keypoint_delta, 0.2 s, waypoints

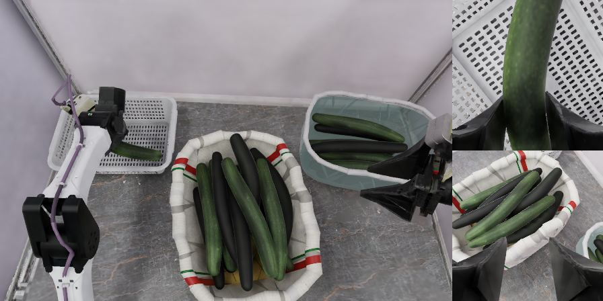R 246 475 210, -85 32 42, 45 2 89, 47. L -339 791 471, -52 76 39, 55 -4 83, 40. Camera 888, 1 87 49, 100 -1 0

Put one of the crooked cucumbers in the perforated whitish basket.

R500500500498500496502500504 L499556506474500471499494497
